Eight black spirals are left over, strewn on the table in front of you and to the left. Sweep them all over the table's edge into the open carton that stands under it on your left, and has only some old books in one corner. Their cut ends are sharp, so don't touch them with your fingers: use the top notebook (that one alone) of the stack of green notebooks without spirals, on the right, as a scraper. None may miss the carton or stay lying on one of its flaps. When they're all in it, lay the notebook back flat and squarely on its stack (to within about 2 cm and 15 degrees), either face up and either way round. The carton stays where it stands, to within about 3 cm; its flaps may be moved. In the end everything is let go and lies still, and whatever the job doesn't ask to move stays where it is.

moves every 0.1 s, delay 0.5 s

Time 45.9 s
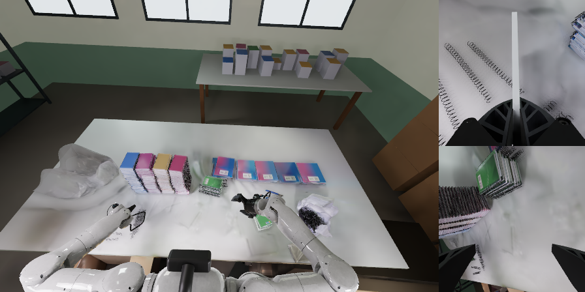C546 R527744370440571537560571462089e602684278 L357779373461584538556489582006e358689281

L491504509500484497500
L496500507501492498500
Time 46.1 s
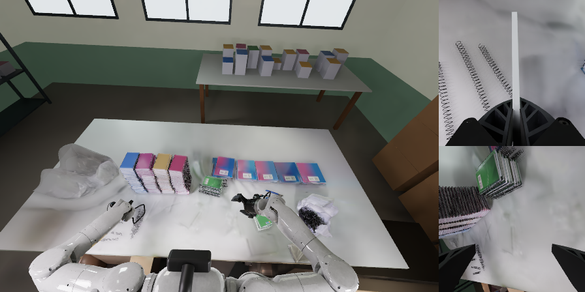C546 R527744370440571537560571462089e602684278 L352779376455584531537486592006e359692286

L500499505
hold
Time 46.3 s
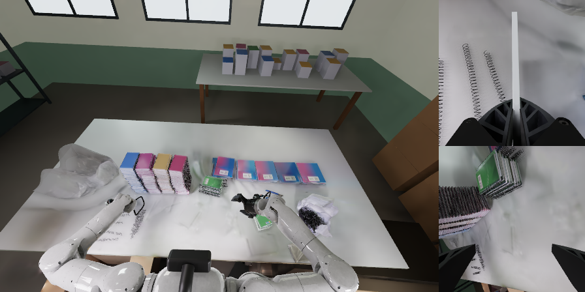C546 R527744370440571537560571462089e602684278 L347778380451584523517483597006e361697292

hold
hold
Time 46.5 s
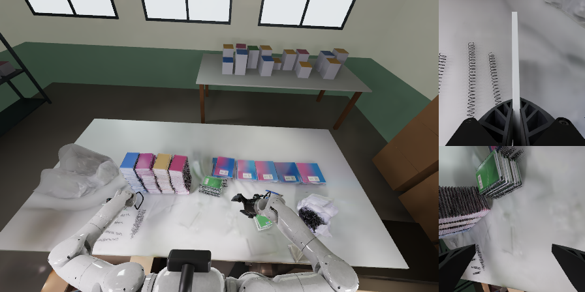C546 R527744370440571537560571462089e602684278 L344779382450585517504483598006e364699296

hold
hold
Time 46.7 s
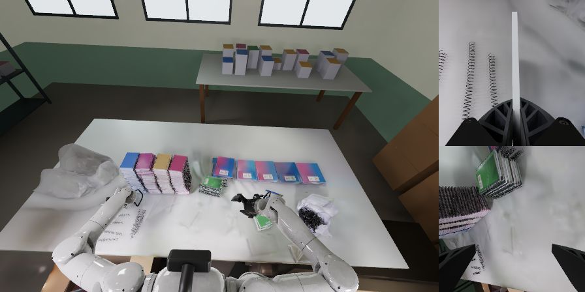C546 R527744370440571537560571462089e602684278 L344779382450585517503482598006e364700297

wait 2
L500510499
L500518499
L500520490498500500500
L500517482496500500500
L497509471495500501500
L496503462495500501500
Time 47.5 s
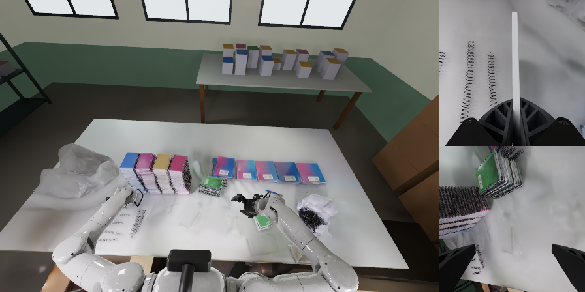C546 R527744370440571537560571462089e602684278 L344780383450585517503482598006e364700297

L495501458494500501500
L494501457493500501500
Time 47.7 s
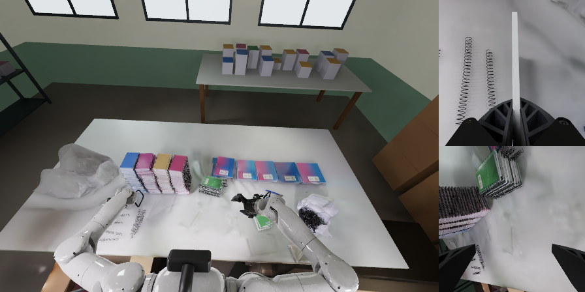C546 R527744370440571537560571462089e602684278 L344784381451585516503483599006e364701297

L495501458494500500500
L495501458494500500500
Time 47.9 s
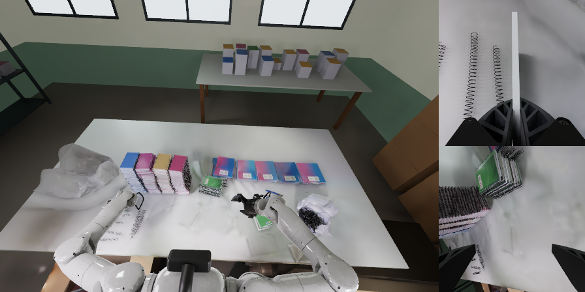C546 R527744370440571537560571462089e602684278 L344786377451586514503485599006e363700295

L494500459495500501500
L495500459495500501500
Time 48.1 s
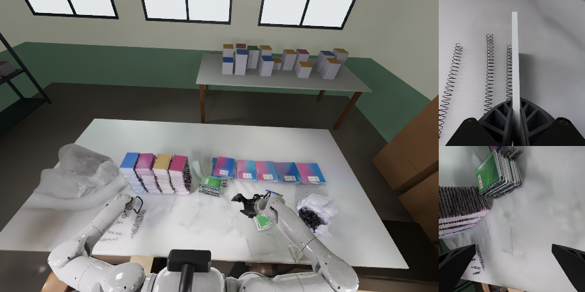C546 R527744370440571537560571462089e602684278 L344786369450586511503489599006e361698291

L495501462496500501500
L496501465
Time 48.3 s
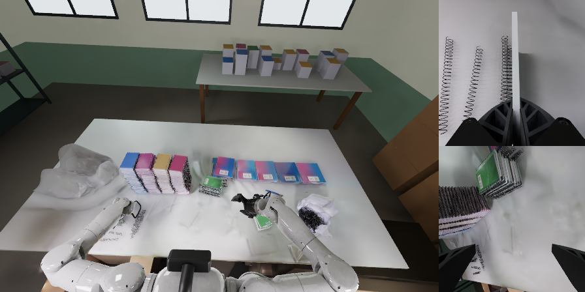C546 R527744370440571537560571462089e602684278 L343786361451587508503493600006e360695286

L496500465
L496500464
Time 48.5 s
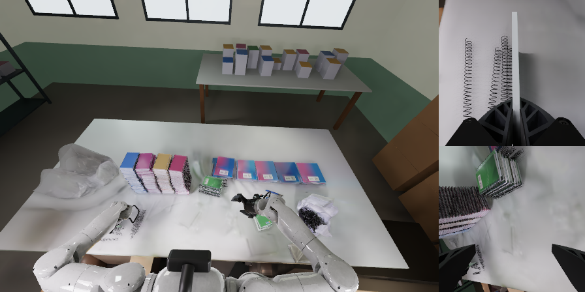C546 R527744370440571537560571462089e602684278 L343786354450587505503496600006e358692282

L496500464
L496500464
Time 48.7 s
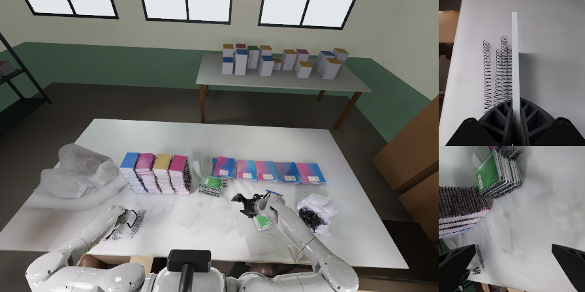C546 R527744370440571537560571462089e602684278 L342786346450587503503499600006e357689278

L496500465
L496500464
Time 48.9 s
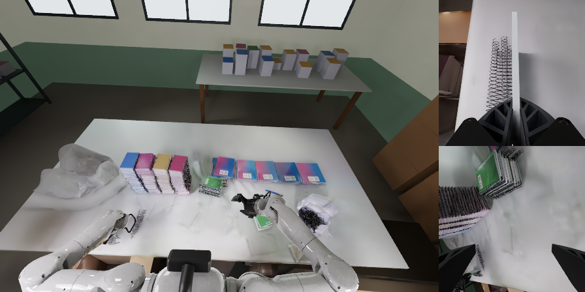C546 R527744370440571537560571462089e602684278 L342786340450587503503499600006e357685274

L497499465e504474489
L497498466e505474490
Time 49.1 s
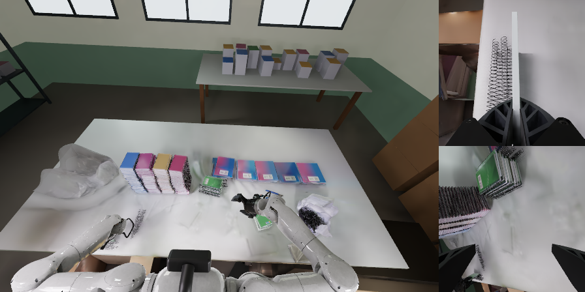C546 R527744370440571537560571462089e602684278 L341786332450586503503499600006e357680270

L499488479498503500500
L503478493498505500500
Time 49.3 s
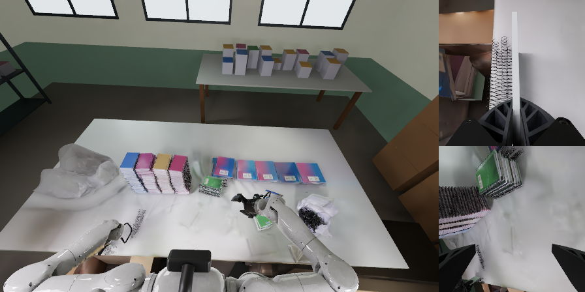C546 R527744370440571537560571462089e602684278 L340786326450586503503499600006e357677266

L510478511500513500500
L518484521501519500500
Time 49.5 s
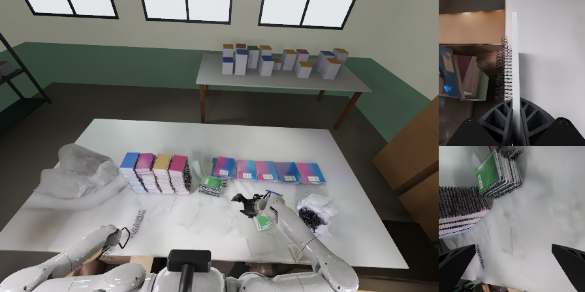C546 R527744370440571537560571462089e602684278 L340786321450587503503498600006e357673265

L525493523501524499500
L529499524501529499500
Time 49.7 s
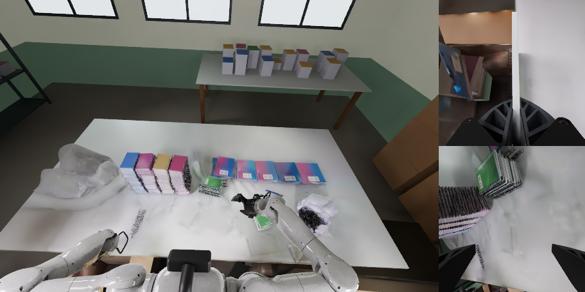C546 R527744370440571537560571462089e602684278 L340784316450587502505500600006e358669263

L529501523501530499500
L529501522501529498500
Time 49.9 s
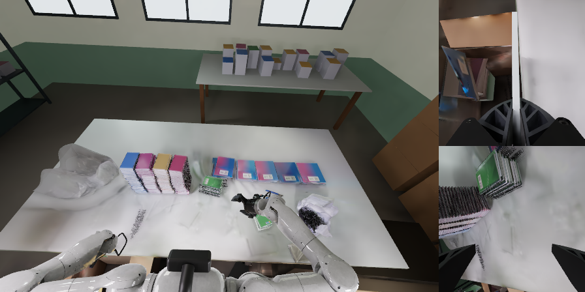C546 R527744370440571537560571462089e602684278 L342780318451587506513500599006e359666261

L529501523501529498500
L529501523501529499500
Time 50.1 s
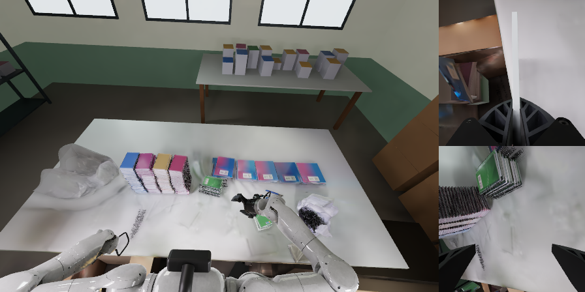C546 R527744370440571537560571462089e602684278 L348778325454587519536499593006e360664260

L530501523501529499500
L530502523501529499500
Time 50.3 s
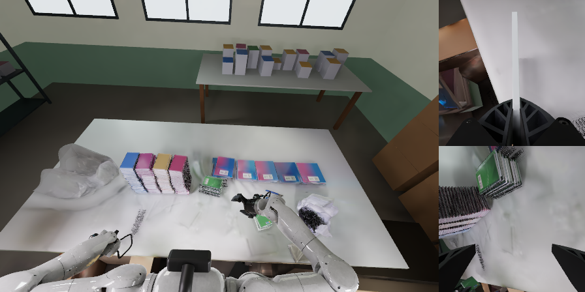C546 R527744370440571537560571462089e602684278 L353778330459587527551498586006e360663260

L529501524501529499500e499501511
L529501524501529499500e498503512
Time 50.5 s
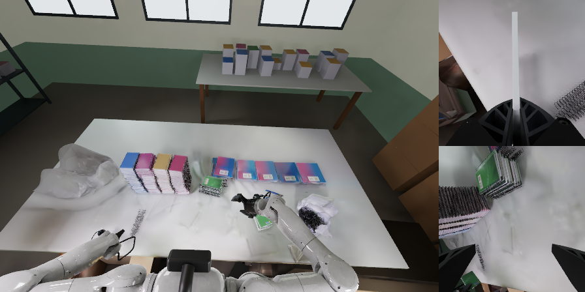C546 R527744370440571537560571462089e602684278 L359778335467587536568496573006e360662261

L527503522500529499500
L527503522500528499500
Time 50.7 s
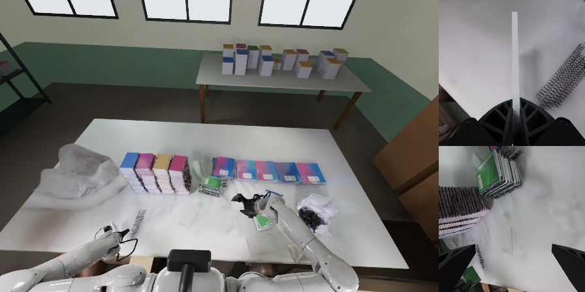C546 R527744370440571537560571462089e602684278 L366778340476587543583495556006e360662261

L521501520501521499500
L516501515501516499500
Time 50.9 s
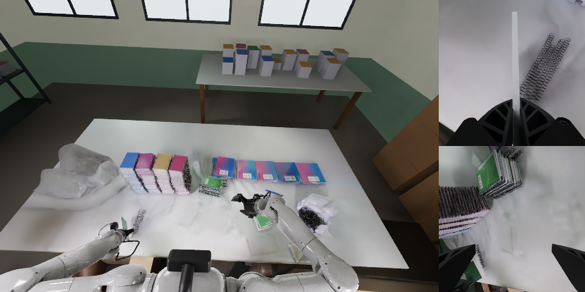C546 R527744370440571537560571462089e602684278 L372778346487587548593493537006e360663263

L508501507501508499500
L502501502
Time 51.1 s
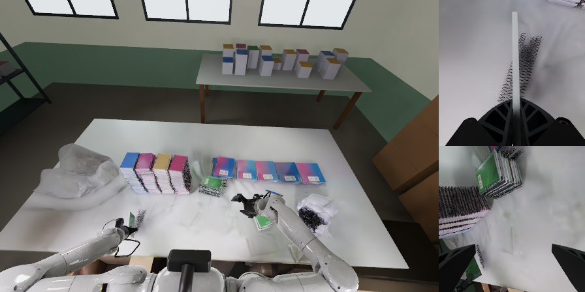C546 R527744370440571537560571462089e602684278 L379779350499587549599492515006e359664265

hold
hold
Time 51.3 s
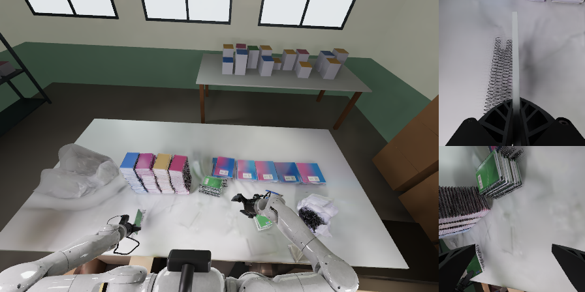C546 R527744370440571537560571462089e602684278 L384779355509586549600492496006e358667267

hold
hold
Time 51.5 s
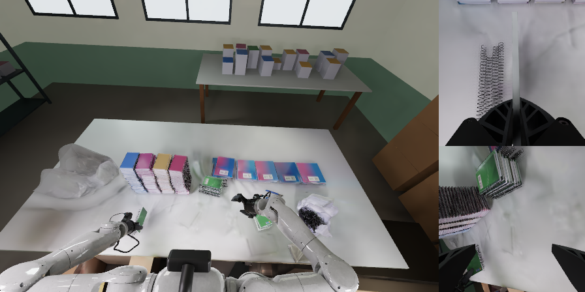C546 R527744370440571537560571462089e602684278 L385779356512586549599491491006e358668267

hold
hold
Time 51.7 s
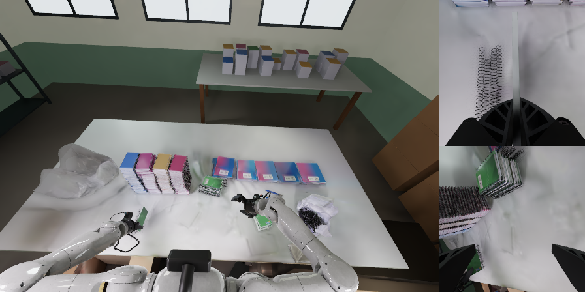C546 R527744370440571537560571462089e602684278 L385779357512586550599491491006e358668268

L500509500
L500517500
L493519499
L486515500499500501500
L476508502500497502500
L473503503500494502500
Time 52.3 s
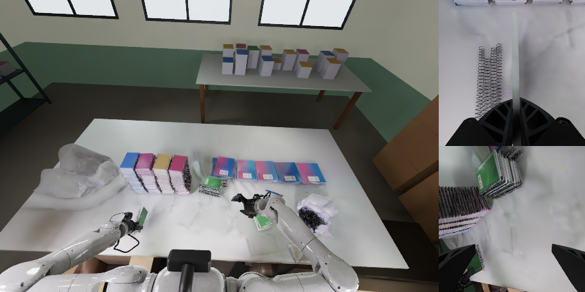C546 R527744370440571537560571462089e602684278 L385781357512586550599491491006e358670268

L473500503500487502500
L476499503500481502500
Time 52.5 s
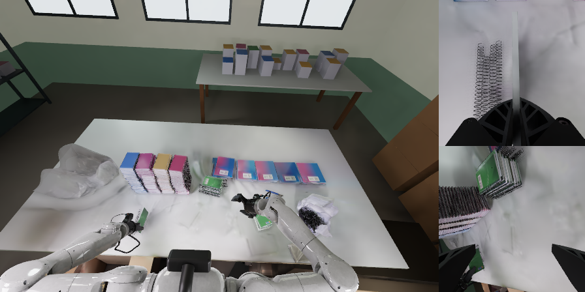C546 R527744370440571537560571462089e602684278 L383785357512586550599491491006e357672269

L480499502500479501500
L483499501500479500500
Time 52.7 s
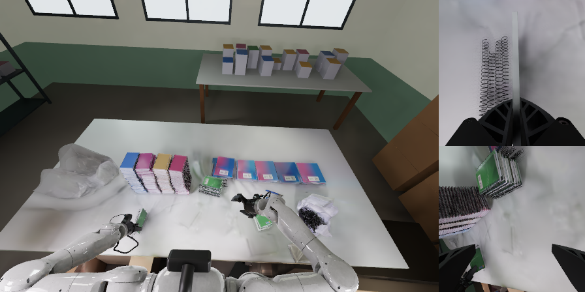C546 R527744370440571537560571462089e602684278 L380786357511586550599492492006e357673269

L482499499500479500500
L482499499500479500500
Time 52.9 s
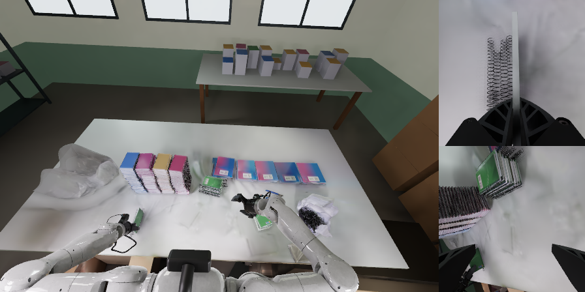C546 R527744370440571537560571462089e602684278 L372786357502586550600494506006e357673269

L483499497499480501500
L483499496500480501500
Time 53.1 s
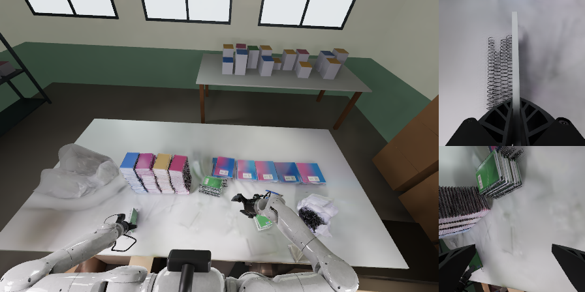C546 R527744370440571537560571462089e602684278 L369786358495586550598495518006e357673269

L483498496501479500500
L484499493500479500500
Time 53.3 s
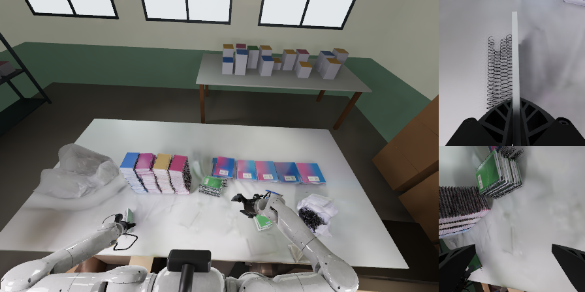C546 R527744370440571537560571462089e602684278 L363786357485586548593495537006e357674270

L483498492499479501500
L484498492500479500500
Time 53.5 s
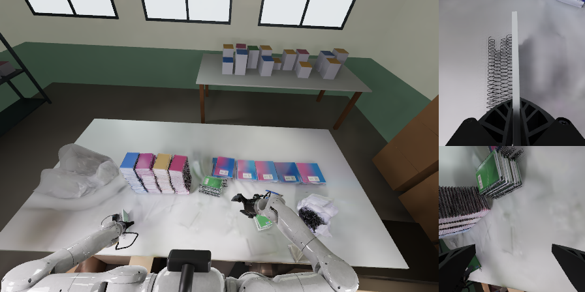C546 R527744370440571537560571462089e602684278 L360787356479587545588497547006e357675270

L486498491500479500500
L486498488500479501500
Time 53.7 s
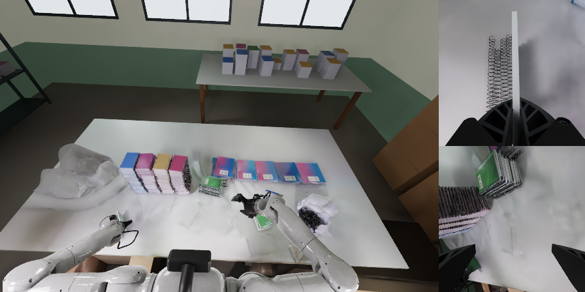C546 R527744370440571537560571462089e602684278 L355787354470587540577497564006e357677270

L488498488500479500500
L488499487499479500500
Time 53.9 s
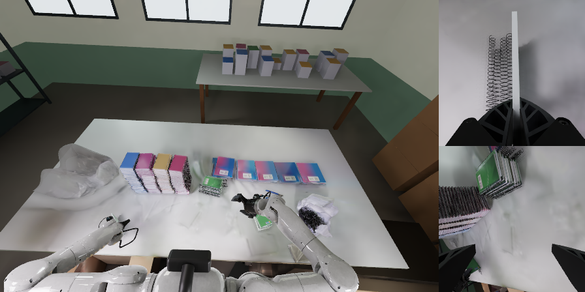C546 R527744370440571537560571462089e602684278 L351787351464587534566498575006e357678271

L489498486500479500500
L492499484500479500500
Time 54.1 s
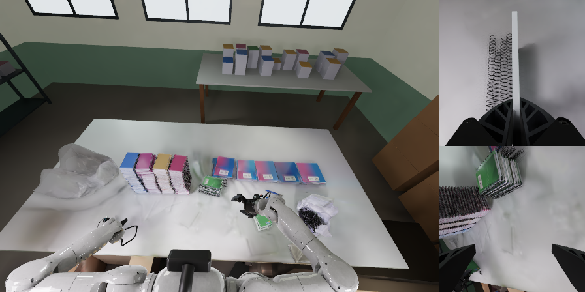C546 R527744370440571537560571462089e602684278 L349787349459587529556499583006e357679271

L493498478500483500500
L495498475500487500500
